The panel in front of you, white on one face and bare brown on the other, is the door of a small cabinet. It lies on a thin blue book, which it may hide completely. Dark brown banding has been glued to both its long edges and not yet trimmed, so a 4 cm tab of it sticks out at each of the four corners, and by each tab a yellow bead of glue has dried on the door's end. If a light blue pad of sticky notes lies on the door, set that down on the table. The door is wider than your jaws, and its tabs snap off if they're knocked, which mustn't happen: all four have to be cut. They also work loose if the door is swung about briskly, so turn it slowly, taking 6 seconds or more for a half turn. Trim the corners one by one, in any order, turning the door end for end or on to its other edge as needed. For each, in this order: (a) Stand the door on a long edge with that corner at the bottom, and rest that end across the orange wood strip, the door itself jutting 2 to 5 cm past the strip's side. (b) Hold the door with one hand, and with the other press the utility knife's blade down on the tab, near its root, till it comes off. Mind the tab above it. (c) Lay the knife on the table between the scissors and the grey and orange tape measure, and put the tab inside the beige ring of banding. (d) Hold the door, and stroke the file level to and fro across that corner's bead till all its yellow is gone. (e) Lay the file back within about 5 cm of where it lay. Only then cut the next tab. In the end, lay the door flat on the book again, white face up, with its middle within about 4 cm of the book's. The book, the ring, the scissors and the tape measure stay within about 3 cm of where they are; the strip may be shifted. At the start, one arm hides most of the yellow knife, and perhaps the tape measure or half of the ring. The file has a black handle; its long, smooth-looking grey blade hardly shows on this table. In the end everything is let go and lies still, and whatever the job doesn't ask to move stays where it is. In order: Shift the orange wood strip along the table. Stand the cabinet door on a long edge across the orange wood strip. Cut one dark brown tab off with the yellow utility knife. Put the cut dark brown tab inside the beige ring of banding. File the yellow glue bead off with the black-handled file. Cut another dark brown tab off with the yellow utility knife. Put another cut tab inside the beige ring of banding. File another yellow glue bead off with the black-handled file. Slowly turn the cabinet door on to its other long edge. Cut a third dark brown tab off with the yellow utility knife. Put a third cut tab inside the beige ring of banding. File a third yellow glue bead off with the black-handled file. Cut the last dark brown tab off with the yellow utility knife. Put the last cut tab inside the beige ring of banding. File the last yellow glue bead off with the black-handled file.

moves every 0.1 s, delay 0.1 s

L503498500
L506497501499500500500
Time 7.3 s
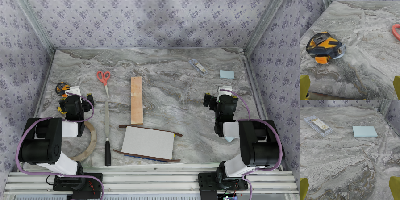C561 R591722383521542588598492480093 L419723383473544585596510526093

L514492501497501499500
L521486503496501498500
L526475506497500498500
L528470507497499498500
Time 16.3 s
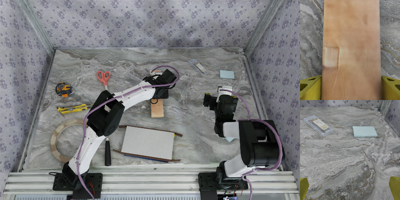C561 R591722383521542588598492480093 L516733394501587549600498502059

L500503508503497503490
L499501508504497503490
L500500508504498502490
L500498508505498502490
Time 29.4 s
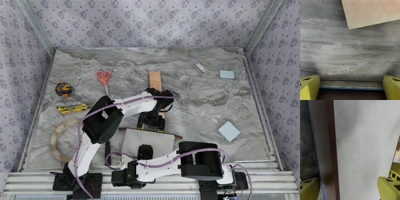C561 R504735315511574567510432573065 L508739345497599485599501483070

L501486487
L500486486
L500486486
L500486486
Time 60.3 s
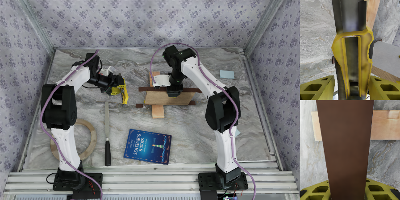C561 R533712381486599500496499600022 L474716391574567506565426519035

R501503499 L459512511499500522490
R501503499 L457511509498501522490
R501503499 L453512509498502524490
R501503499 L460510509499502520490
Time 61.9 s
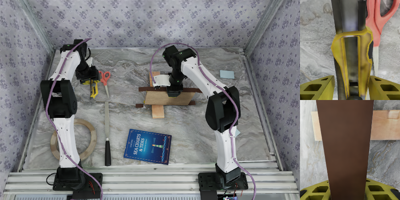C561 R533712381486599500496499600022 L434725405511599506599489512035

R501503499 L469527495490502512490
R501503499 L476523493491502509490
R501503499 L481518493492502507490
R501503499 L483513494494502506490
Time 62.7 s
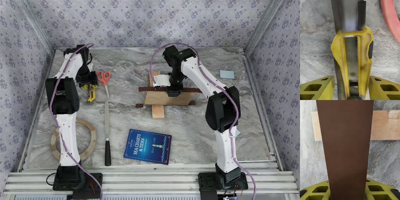C561 R533712381486599500496499600022 L430737405505600498599495511035

R501503499 L484510494494501505490
R501503499 L484508495495501505490
R501503499 L484506494495501505490
R501503499 L484504494495500505490
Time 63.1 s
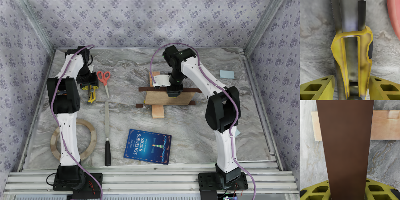C561 R533712381486599500496499600022 L430739405505600496599496511035

R501503499 L484504494495500505490
R501503499 L484504494495500505490
R501503499 L484504493495500505490
R501503499 L485503493496500505490
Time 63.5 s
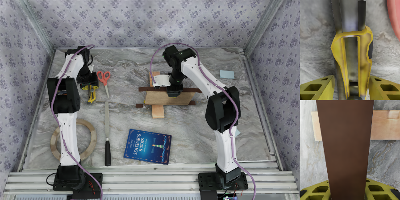C561 R533712381486599500496499600022 L430739405505600496599496511035

R501503499 L485504493496500505490
R501503499 L486503494496501505490
R501503499 L490503495496501504490
R501503499 L495501496498501502490
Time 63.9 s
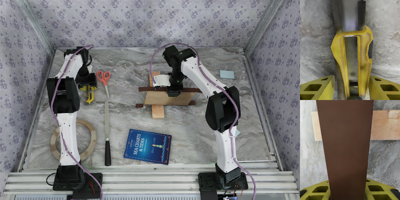C561 R533712381486599500496499600022 L427740404501600493599500511035

R501503499 L499500497
R501503499 L500501497
R501503499 L500501497
R501503499 L500501497
R501503499 L500501497
R501503499 L500501497
R501503499 L500500497
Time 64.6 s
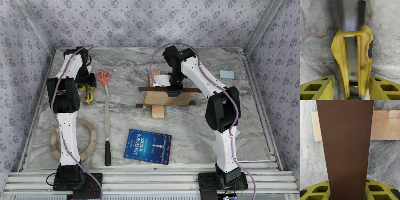C561 R533712381486599500496499600022 L426740404501600493599500510035

R501503499 L500501498
R501503499
R501503499
R501503499 L500501499499500500517
R501503499 L500501499499500500517
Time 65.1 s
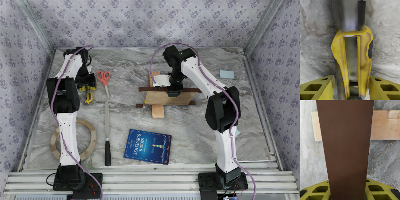C561 R533712381486599500496499600022 L426740404500600493599500510036

R501503499 L500500499499500500516
R501503499 L503499501
R501503499 L503499501
R501503499 L503500501
R501503499 L503494501501500499500
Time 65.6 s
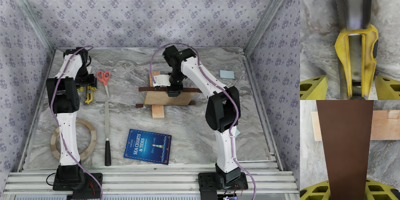C561 R533712381486599500496499600022 L426740403499600492599501510051

R501503499 L502488502503500499500
R501503499 L503474504506500499500
R501503499 L503460505509499499500
R501503499 L508451503510495499500
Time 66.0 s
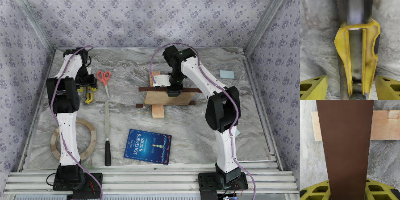C561 R533712381486599500496499600022 L426739402499600491599502510051

R501503499 L512445502511491498500
R501503499 L521453498508484496500
R501503499 L528466493504479494500
R501503499 L535478489500475492500
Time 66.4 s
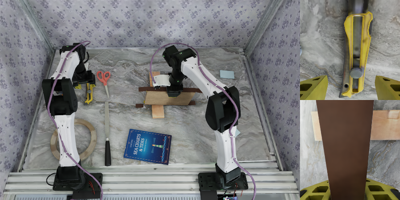C561 R533712381486599500496499600022 L426730401499600495598501518052

R501503499 L541483488499473490500
R501503499 L541481489499471489500
R501503499 L541478490500470489500
R501503499 L541476491501469489500
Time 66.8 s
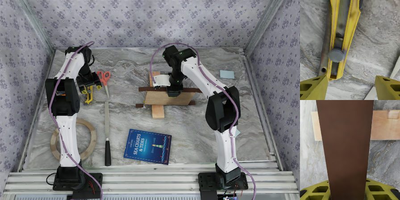C561 R533712381486599500496499600022 L436731396507599488590499543052

R501503499 L541476491501469489500
R501503499 L542477493501469489500
R501503499 L542478496502469489500
R501503499 L543479498502468489500
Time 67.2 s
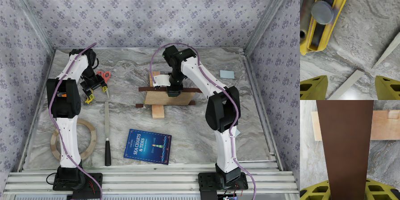C561 R533712381486599500496499600022 L444729390514598484578499563052

R501503499 L543479499502468489500
R501503499 L543479500503469488500
R501503499 L543479500503469488500
R501503499 L543479500503469488500
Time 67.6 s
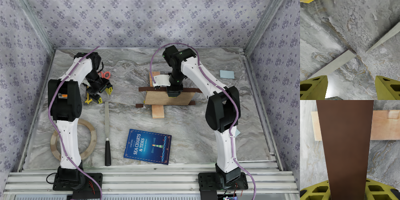C561 R533712381486599500496499600022 L453729385524596483558501582052

R501503499 L543479502503469488500
R501503499 L544479502503469488500
R501503499 L544479502503469487500
R501503499 L544480503503469487500
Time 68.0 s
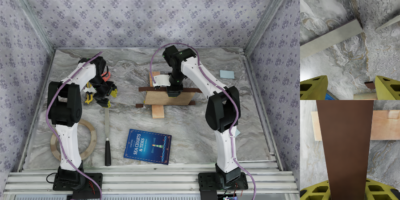C561 R533712381485599500496499600022 L463729380532594486534503594052

R501503499 L544480504503470487500
R501503499 L544484508504476488500
R501503499 L542486511505481489500
R501503499 L536486513506487490500
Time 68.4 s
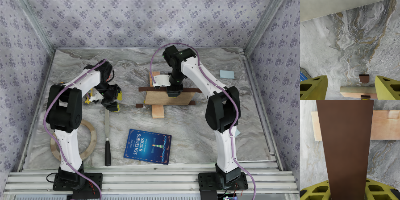C561 R533712381485599500496499600022 L472730377538592491510506599052

R501503499 L531487513506491491500
R501503499 L527487513507494492500
R501503499 L525488512506495492500
R501503499 L524490509506497493500
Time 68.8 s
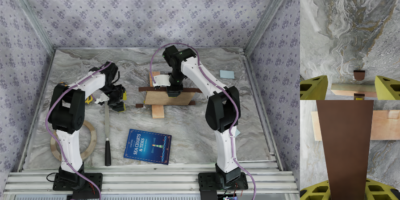C561 R533712381485599500496499600022 L478731378541591494503505600052

R501503499 L522491508505497493500
R501503499 L520492507504498493500
R501503499 L519493507504498494500
R501503499 L520494507504498494500
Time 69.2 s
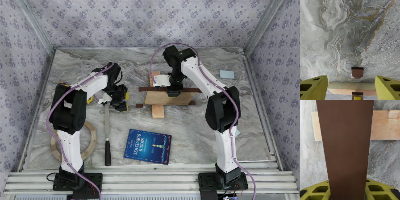C561 R533712381485599500496499600022 L480731378541591496502503600052

R501503499 L520495507504499494500
R501503499 L518495506503499494500
R501503499 L515495506503499494500
R501503499 L513495506503499494500
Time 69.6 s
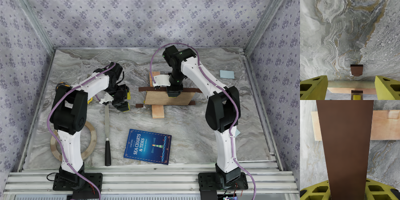C561 R533712381485599500496499600022 L482731379542591497502502600052

R501503499 L513495506503499494500
R501503499 L513495505502499494500
R501503499 L513495505502499495500
R501503499 L511496504502499495500
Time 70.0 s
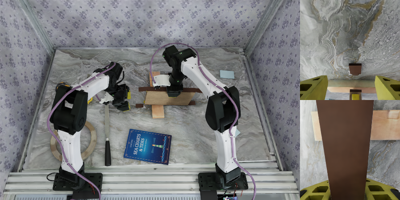C561 R533712381485599500496499600022 L483730379543590498501501600052

R501503499 L509497503501499496500
R501503499 L505498502
R501503499 L502498501
R501503499
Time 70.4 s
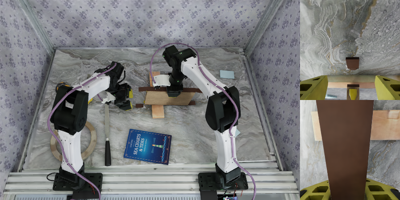C561 R533712381485599500496499600022 L485730380547588500500500600052

R501503499
R501503499
R501503499 L501502499500500501493
R501503499 L502504500500500501493
R501503499 L506509500
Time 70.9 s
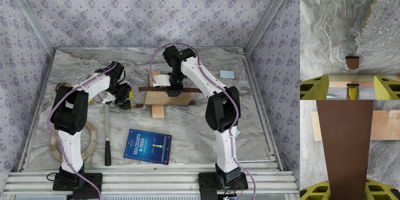C561 R533712381485599500496499600022 L486730380547588500500500600047

R501503499 L509514500
R501503499 L511519500
R501503499 L510521501
R501503499 L508518502
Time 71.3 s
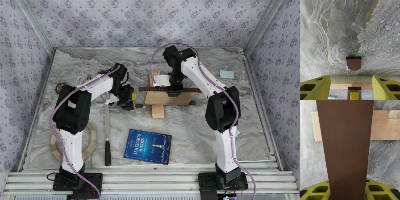C561 R533712381485599500496499600022 L490733379547588499501501600045

R501503499 L506514503
R501503499 L504512503
R501503499 L504512503
R501503499 L503513502
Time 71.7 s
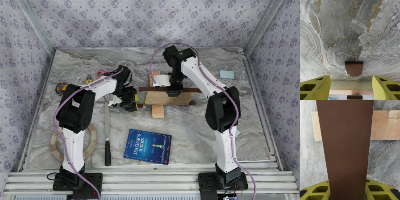C561 R533712381485599500496499600022 L493736380548588499501501600045

R501503499 L501512502
R501503499 L501511502
R501503499 L501511502
R501503499 L500510501
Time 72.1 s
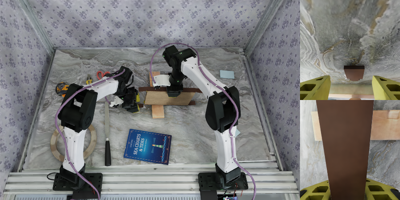C561 R533712381485599500496499600022 L494738380548588499501501600045

R501503499 L499508501
R501503499 L497507501
R501503499 L496506501
R501503499 L496507501
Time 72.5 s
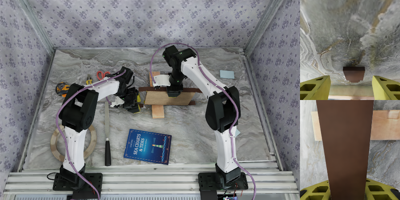C561 R533712381485599500496499600022 L495738380548588499501501600045

R501503499 L496507501
R501503499 L496506501
R501503499 L496505501
R501503499 L496503501
R501503499 L497503501
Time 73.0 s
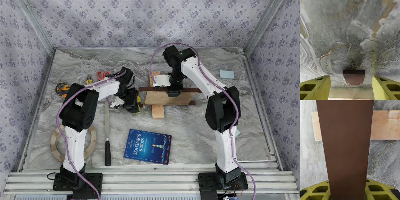C561 R533712381485599500496499600022 L495739380548588499501501600045

R501503499 L497503501
R501503499 L497503501
R501503499 L498503501
R501503499 L497503500
R501503499 L498502500
R501503499 L498502500
R501503499 L498502500
R501503499 L498502500
R501503499 L498502500
R501503499 L498502500500500501460
R501503499 L498502500500500501460
R501503499 L499502497499501500476
R501503499 L499501497499501500481
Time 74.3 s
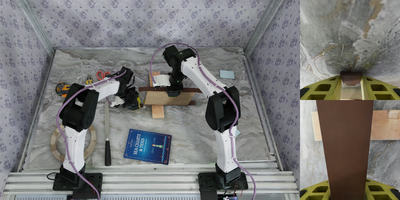C561 R533712381485599500496499600022 L494739381547588501500499600020

R501503499 L499501497499501500481
R501503499 L499502497499501500481
R501503499 L496498497
R501503499 L494494497
R501503499 L488484496
R501503499 L482474495
R501503499 L469464489499502502490
R501503499 L460454484499503502490
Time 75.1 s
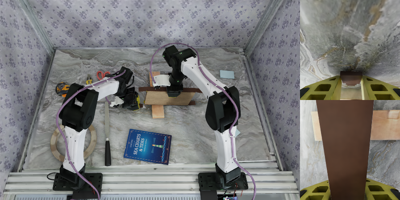C561 R533712381485599500496499600022 L491739380545589499500501600020

R501503499 L459450480502505502490
R501503499 L465448478504508500490
R501503499 L468452475505509500490
R501503499 L480462482504508499490
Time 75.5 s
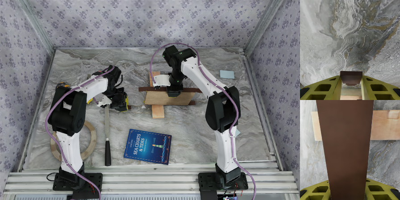C561 R533712381485599500496499600022 L478732375539592496502503600020

R501503499 L479465482504508499490
R501503499 L476465481505508499490
R501503499 L469462476505508500490
R501503499 L476463481505507499490
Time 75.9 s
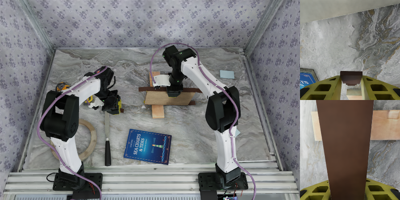C561 R533712381485599500496499600022 L469729368534594494508504600020

R501503499 L476465482506508499490
R501503499 L474471479505509500490
R501503499 L467472474504508501490
R501503499 L475472481505507500490
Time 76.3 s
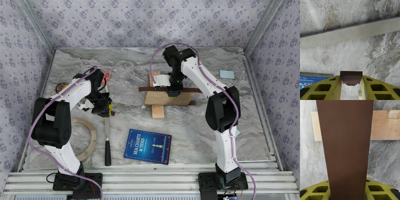C561 R533712381485599500496499600022 L458725362529595493513504599020

R501503499 L475475482505507500490
R501503499 L473479480505508500490
R501503499 L466481476505508500490
R501503499 L475480482505507500490
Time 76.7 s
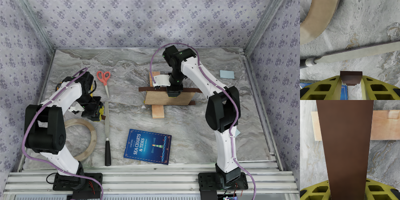C561 R533712381485599500496499600022 L447724356525596492517504598020

R501503499 L475481483506508500490
R501503499 L474483482506509500490
R501503499 L466484477506508501490
R501503499 L474483483506507500490
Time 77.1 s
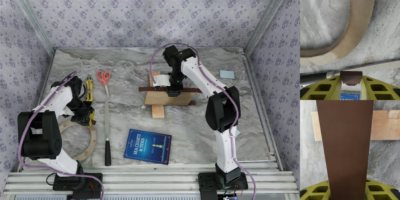C561 R533712381485599500496499600022 L439724351522597491521504598020

R501503499 L475483484506509501490
R501503499 L473485483506510501490
R501503499 L467487478506509502490
R501503499 L476485483506508501490
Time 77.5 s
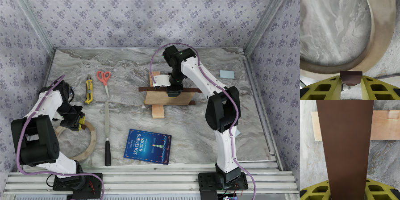C561 R533712381485599500496499600022 L426724344517598491525504597020

R501503499 L477490485506509502490
R501503499 L477495487506509502490
R501503499 L482496489506507501490
R501503499 L488501498508506501490
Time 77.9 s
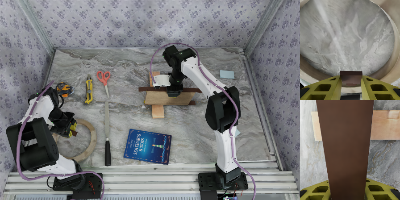C561 R533712381485599500496499600022 L419726338515598488530507595020

R501503499 L494505507510506501490
R501503499 L495506510511504501490
R501503499 L496506512511502500490
R501503499 L496504514510501500490
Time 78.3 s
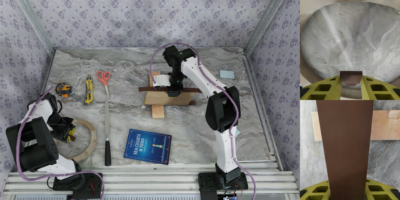C561 R533712381485599500496499600022 L417731335514598487534508594020

R501503499 L497504514509501500490
R501503499 L498503514508501499490
R501503499 L499502512508501499490
R501503499 L499499512508500499490
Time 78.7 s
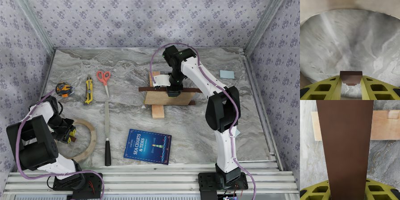C561 R533712381485599500496499600022 L417735335513599489534506594020

R501503499 L499499512508500499490
R501503499 L499500512507500499490
R501503499 L499499512507500499490
R501503499 L499497511507500499490
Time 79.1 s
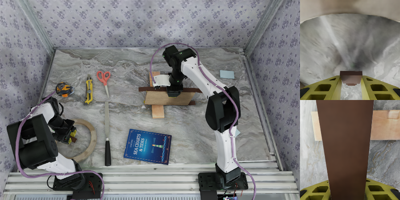C561 R533712381485599500496499600022 L417737335513599489534506594020

R501503499 L499494512507500499490
R501503499 L500493511507500499490
R501503499 L500492511507500498490
R501503499 L500492510506500498490
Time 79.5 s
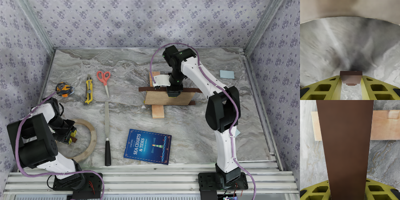C561 R533712381485599500496499600022 L416738336512599490534505594020

R501503499 L500492510506500498490
R501503499 L501492510506500499490
R501503499 L501493509506500499490
R501503499 L501493509505500499490
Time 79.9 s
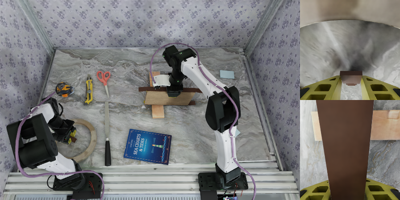C561 R533712381485599500496499600022 L416737336512599491534504594020

R501503499 L501495507504500499490
R501503499 L500497505
R501503499 L500498503
R501503499 L499499502
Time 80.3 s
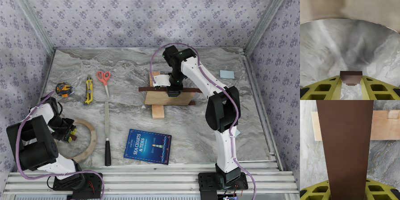C561 R533712381485599500496499600022 L417736338514599495534500594020

R501503499
R501503499
R501503499
R501503499 L500500500500500500525
R501503499 L500500500500500500525
R501503499 L500500500500500500521
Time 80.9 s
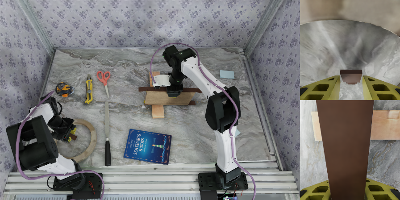C561 R533712381485599500496499600022 L416736338514599495534500594043

R501503499
R501503499
R501503499
R501503499 L500494500
R501503499 L500488500
R501503499 L500474499
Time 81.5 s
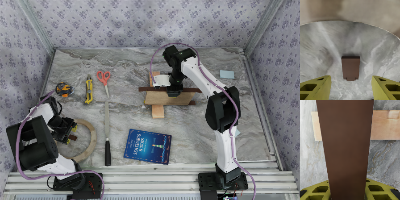C561 R533712381485599500496499600022 L416735339513599497534499594044

R501503499 L502463494
R501503499 L508459489497503500500
R501503499 L513462484497505501500
R501503499 L521475478499509504500
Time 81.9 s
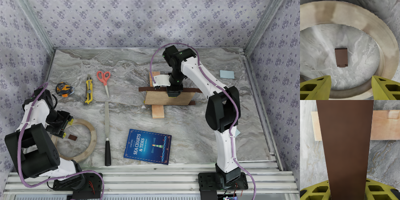C561 R533712381485599500496499600022 L415723342510599504535493594044

R501503499 L526486478501513506500
R501503499 L528496478503516509500
R501503499 L526505476504516511500
R501503499 L523509478505516514500
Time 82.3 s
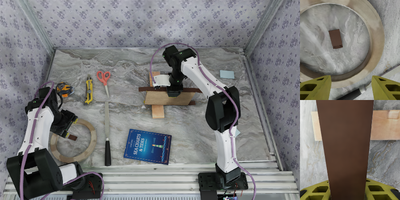C561 R533712381485599500496499600022 L425716338506599514551485585044

R501503499 L519508484508515515500
R501503499 L516507489510513516500
R501503499 L514507492512511516500
R501503499 L513506494512510516500
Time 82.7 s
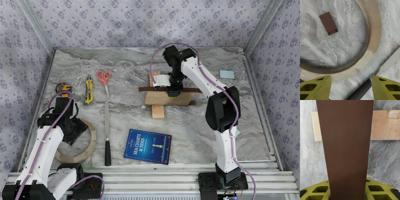C561 R533712381485599500496499600022 L433716333500597523568483571044

R501503499 L512505496513509516500
R501503499 L510503498514507516500
R501503499 L508503499514506515500
R501503499 L506501500515504515500
